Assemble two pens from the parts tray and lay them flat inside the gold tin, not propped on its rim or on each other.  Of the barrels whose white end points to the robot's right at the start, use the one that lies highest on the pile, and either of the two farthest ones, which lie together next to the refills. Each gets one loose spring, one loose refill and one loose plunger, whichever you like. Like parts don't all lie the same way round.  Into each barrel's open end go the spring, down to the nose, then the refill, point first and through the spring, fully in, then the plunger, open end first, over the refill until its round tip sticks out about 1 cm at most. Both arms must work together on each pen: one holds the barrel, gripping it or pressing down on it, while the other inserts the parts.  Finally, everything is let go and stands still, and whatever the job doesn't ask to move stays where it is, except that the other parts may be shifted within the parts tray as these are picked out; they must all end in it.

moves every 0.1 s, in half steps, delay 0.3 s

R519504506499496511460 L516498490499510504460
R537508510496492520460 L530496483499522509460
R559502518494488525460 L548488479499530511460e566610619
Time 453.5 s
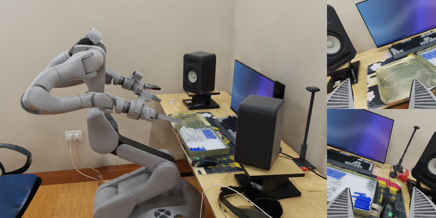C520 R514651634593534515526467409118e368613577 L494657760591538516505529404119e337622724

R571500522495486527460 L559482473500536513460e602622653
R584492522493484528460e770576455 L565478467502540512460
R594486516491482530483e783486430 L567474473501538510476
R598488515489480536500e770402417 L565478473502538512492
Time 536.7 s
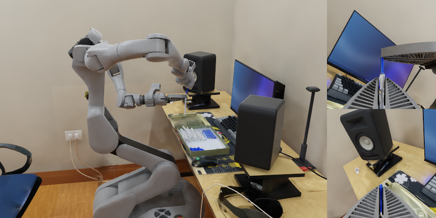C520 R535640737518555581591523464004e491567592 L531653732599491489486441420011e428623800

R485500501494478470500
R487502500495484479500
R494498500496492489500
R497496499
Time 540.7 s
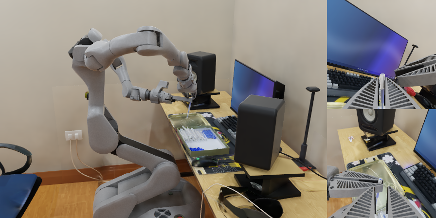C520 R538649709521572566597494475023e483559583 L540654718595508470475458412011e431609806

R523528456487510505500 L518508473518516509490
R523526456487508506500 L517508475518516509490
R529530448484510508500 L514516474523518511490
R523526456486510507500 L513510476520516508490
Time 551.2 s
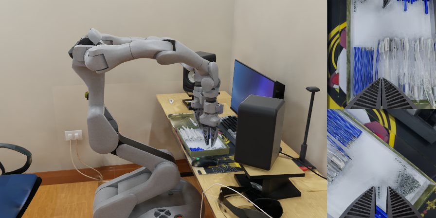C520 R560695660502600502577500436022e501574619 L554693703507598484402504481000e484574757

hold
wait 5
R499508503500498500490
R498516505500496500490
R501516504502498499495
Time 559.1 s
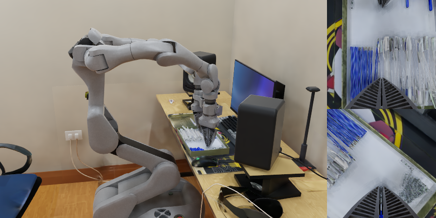C520 R558695662500600503578502437003e500574617 L554698703507598483402504481000e485577755

R529472469528476482500 L501504466
R531472468530476483500 L500504462
R534474469530476481500 L499504460
R533476467530478481500 L498504458
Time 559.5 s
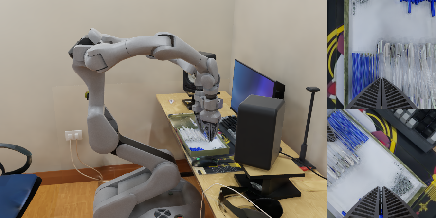C520 R562687658507599515585502447003e496567605 L555698698507598484402504481000e485578751

R529478473526480485500 L495504472
R525482474521484486500 L494504477
R519488481512490492500 L494484483
R500500500500500500500 L500500500500500500500
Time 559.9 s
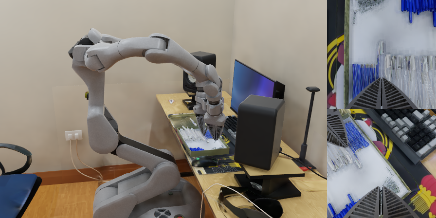C520 R567682652514592536593501463003e489567589 L557698692508598484402505481000e486578746

R500500500500500500500 L500500500
R502496499
R507496495
R503500497
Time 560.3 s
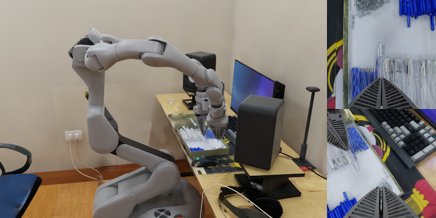C520 R568681651514590541594500466003e487569585 L556697692508598484402505481000e486578745

R505502490501496497500 L501474491496500499500
R509504484502494495500 L504452480493500498500
R506504485 L512464454485498494500
R501506489 L513486428476496491500
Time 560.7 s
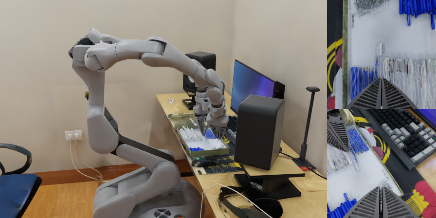C520 R569680651515589542594500467003e486569585 L556696690508598483402504482000e486578746

R499504492 L503504442479498495500
R499504492 L500508462486500496500
R498504494 L500504481493500498500
R500504494 L497502492
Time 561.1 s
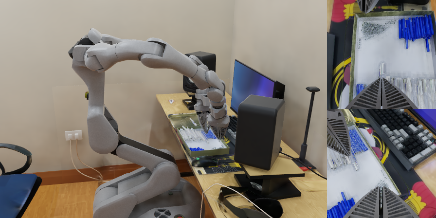C520 R570680650516589544595499468003e486570584 L558690680513595471402507479000e486578750

R501502496
R501502496
hold
hold
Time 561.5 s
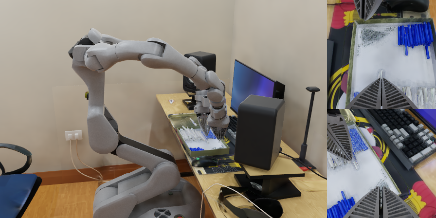C520 R570681649516589543595499468003e486570584 L558691678514594468402507479000e485580751

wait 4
L502510495
L506518487
L504524488
L502526493
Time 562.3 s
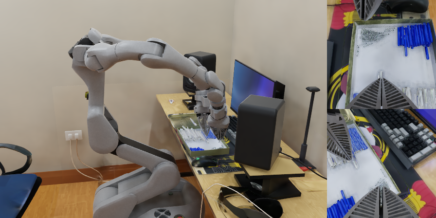C520 R570681649516589543595499468003e486570584 L558691677514594467402507479000e486580751

L499522498
L501516502
L501512504
L502510506
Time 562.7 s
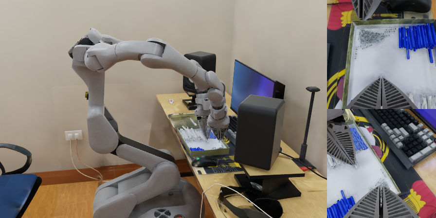C520 R570681649516589543595499468003e486570584 L559695674513593467402506479000e486582748

L503506497
L505504490
L505504479
L504504475
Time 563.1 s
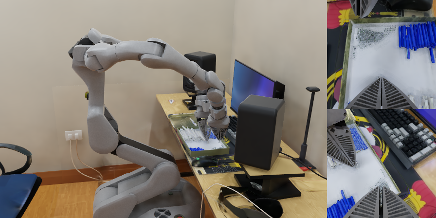C520 R570681649516589543595499468003e486570584 L559697674513593467402506479000e486583746

L503502467
L502502463
L502504463
L502504468
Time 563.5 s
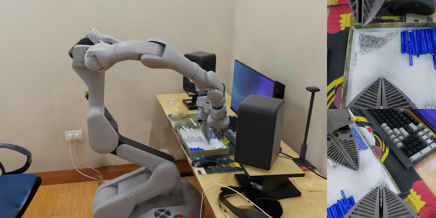C520 R570681649516589543595499468003e486570584 L561697669514593467403507478000e486584740

L500502477
L499502484
L499488496502500499515
L498472505502500499515
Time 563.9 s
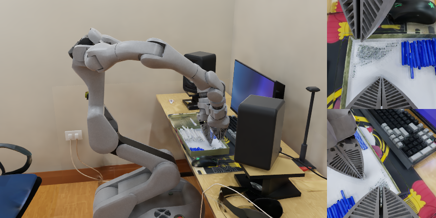C520 R570681649516589543595499468003e486570584 L562697662514593467403507479000e486584733

L498472530520498497512
L496484550538496493500
L491488548542498492500e492480452
L491490548539498491500e489488449
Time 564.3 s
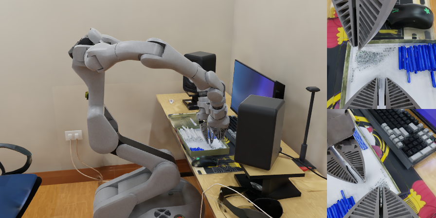C520 R570681649516589543595499468003e486570584 L561694664514595472403508479014e485582730

L487504536524498496500
L497506528512500498500
L501504521
L502500512
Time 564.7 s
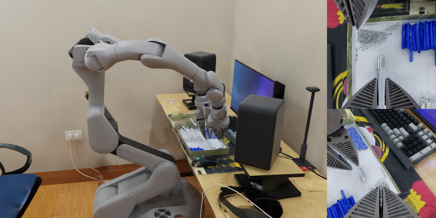C520 R570681649516589543595499468003e486570584 L559693672519598496404518481014e484579723

L505498507
L505498507
L505498507e503502508
L503498508
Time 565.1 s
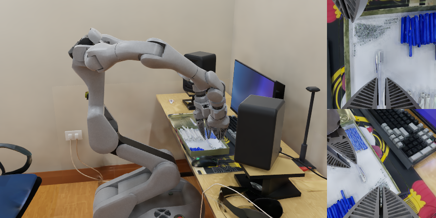C520 R570681649516589543595499468003e486570584 L558694674519598498404518481014e484579723

L495504504
hold
hold
hold
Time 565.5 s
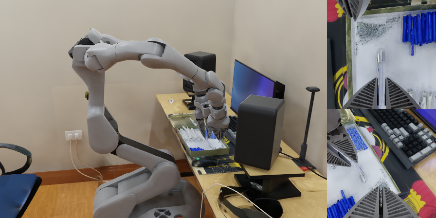C520 R570681649516589543595499468003e486570584 L559694675520598499404519481014e484579723

hold
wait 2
L508512497
L513528494
L507526489
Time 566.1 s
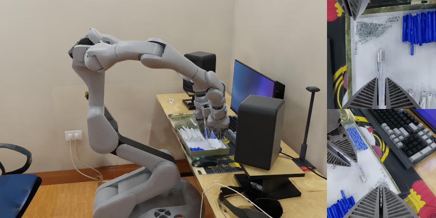C520 R570681649516589543595499468003e486570584 L559694675520598499404519481014e484580722

L499518490e499512498
L499510496e503508508
L495512498
L500508500
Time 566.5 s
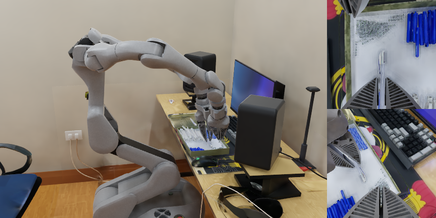C520 R570681649516589543595499468003e486570584 L561698674520598499404520481014e483582719

L502506499
L501504497
L501504497
L501506497497502499492
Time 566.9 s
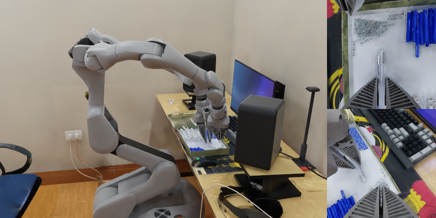C520 R570681649516589543595499468003e486570584 L560699674519598499404519480014e483583719

L501506497497502499492
L500500500500500500500
L500500500
hold
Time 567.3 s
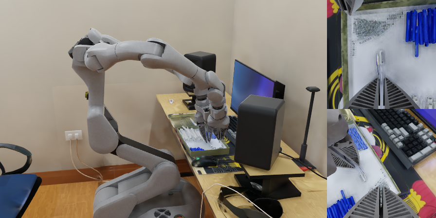C520 R570681649516589543595499468003e486570584 L560699675519598499404519480006e483583719

hold
hold
hold
L499500498500500500509
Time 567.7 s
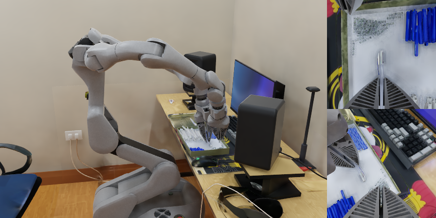C520 R570681649516589543595499468003e486570584 L560699675519598499404519480007e483583720

L500500500500500500509
L500500500500500500507
hold
hold
hold
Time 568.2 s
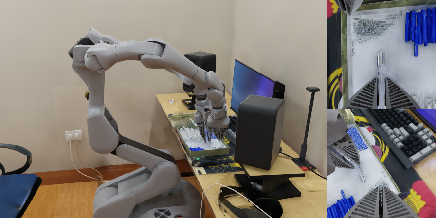C520 R570681649516589543595499468003e486570584 L559699675519598499404518480015e483583720

L502502499
L502504499
L499506498
L497506499
L500506500
L500506500
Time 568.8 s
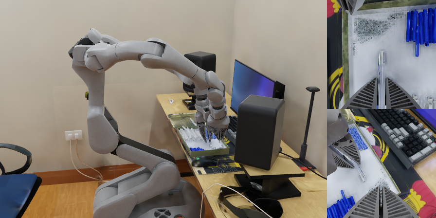C520 R570681649516589543595499468003e486570584 L560699675519598499404518480015e483583719

L500506500
L500506500
L498506501
L498506501
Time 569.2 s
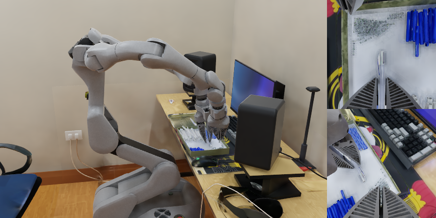C520 R570681649516589543595499468003e486570584 L560699675519598499404518480016e483583719

L500506500
L500506500
L498506501
L498506501
L498506501
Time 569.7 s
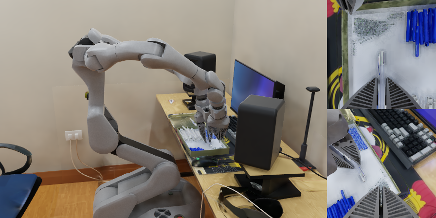C520 R570681649516589543595499468003e486570584 L560699675519598499404518480016e483583719

L498506501
L498506501
L498506501
L498506501
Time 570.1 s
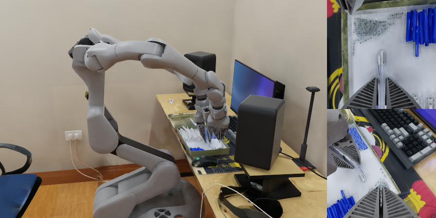C520 R570681649516589543595499468003e486570584 L560699675519598499404519480016e483583720

L498506501500500500490
L498506501500500500490
L501502502
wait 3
L500498494
L502494487
L504492469493502498500
L508492457489502498500e501504502
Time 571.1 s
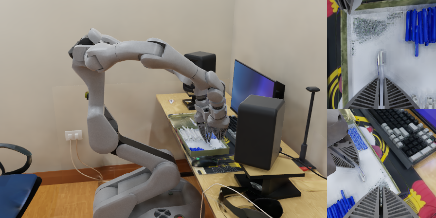C520 R570681649516589543595499468003e486570584 L560699675519598499404519480007e483583720

L508492457484500497500
L506492458480500498500
L507474472480500496500
L507456478480500496500
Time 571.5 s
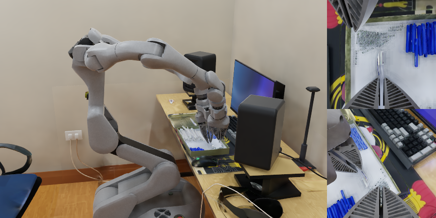C520 R570681649516589543595499468003e486570584 L561697667521597492404519479007e483584721

L501442504489500499500
L498434520
L498426520
L500446513
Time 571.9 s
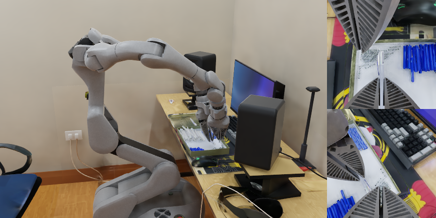C520 R570681649516589543595499468003e486570584 L562689662522595479404518477007e485582731

L496452508490490495500
L488450502478484493500
L485468512476478491500
L482486508474476492500
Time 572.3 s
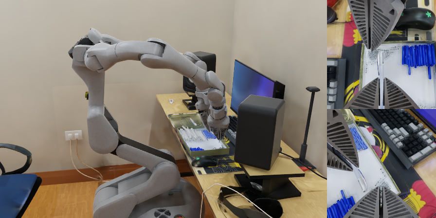C520 R570681649516589543595499468003e486570584 L562676663525594476405519475007e486580741

L474498505472476493500
L472502503471476495500
L473500507470476493500
L481496511471476491500
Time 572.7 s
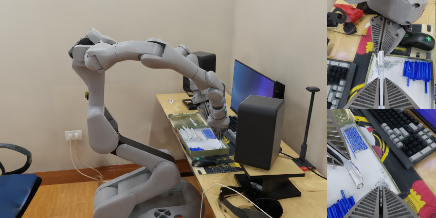C520 R570681649516589543595499468003e486570584 L560667664537585463412519456007e482593759

L475502515472476493500e434602548
L473502514472476493500
L481494517470476491500
L475496515468478492500
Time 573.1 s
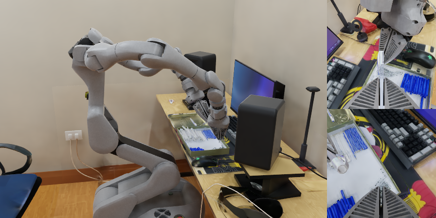C520 R570681649516589543595499468003e486570584 L557663666550573454423513438007e471612771

R488480519507502502500 L476498521470478493500e411556548
R473460539511504502500 L475498526470478493500e411542548
R483462531509504501500 L490498525483484493500
R484460533511504502500 L486504522486488496500
